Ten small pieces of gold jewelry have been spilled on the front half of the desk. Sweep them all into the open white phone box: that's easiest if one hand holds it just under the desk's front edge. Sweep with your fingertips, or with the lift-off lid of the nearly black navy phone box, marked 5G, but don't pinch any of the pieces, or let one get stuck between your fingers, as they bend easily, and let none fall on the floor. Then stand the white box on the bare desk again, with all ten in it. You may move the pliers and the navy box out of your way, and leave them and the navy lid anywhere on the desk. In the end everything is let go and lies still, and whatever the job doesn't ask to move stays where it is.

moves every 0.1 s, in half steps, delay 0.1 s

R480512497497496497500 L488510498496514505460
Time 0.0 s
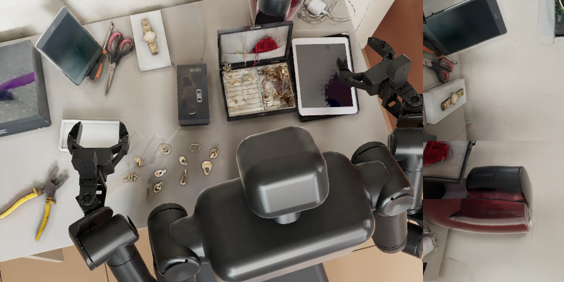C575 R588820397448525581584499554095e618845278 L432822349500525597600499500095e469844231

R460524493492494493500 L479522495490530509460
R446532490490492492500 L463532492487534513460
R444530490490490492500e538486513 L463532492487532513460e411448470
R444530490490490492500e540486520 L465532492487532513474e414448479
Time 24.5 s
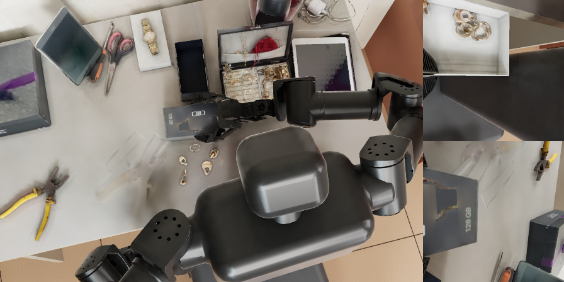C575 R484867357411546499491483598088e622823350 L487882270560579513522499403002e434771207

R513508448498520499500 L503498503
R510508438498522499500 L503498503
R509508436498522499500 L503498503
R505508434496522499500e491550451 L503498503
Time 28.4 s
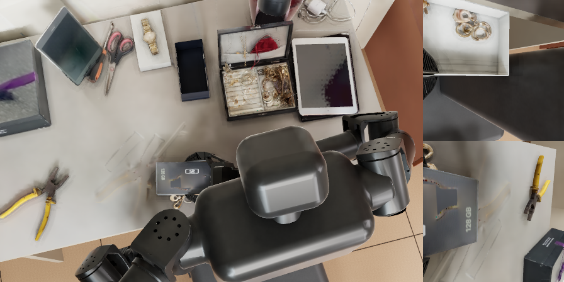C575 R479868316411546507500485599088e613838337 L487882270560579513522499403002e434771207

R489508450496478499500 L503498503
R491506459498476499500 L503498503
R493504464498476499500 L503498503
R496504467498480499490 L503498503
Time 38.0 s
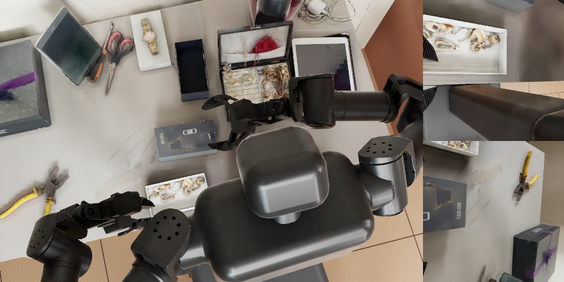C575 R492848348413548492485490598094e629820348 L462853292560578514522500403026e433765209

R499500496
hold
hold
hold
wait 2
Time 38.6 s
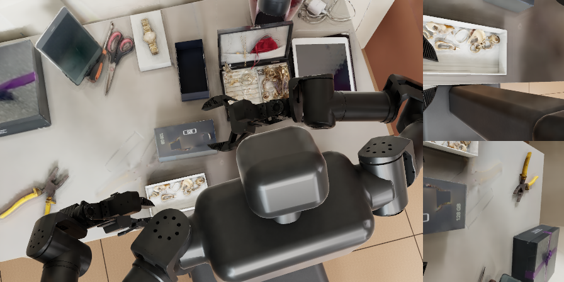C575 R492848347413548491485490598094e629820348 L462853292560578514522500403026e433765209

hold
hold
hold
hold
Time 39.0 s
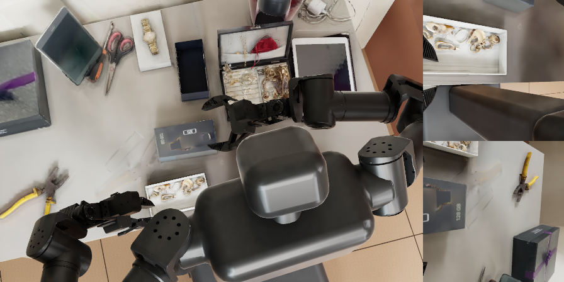C575 R492848347413548491485490598094e629821348 L462853292560578514522500403026e433765209

hold
hold
hold
hold
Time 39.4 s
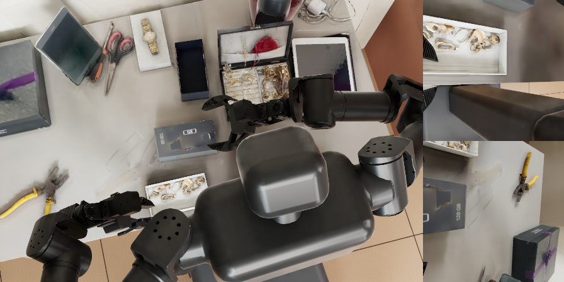C575 R492848347413548491485490598094e629821348 L462853292560578514522500403026e433765209

done
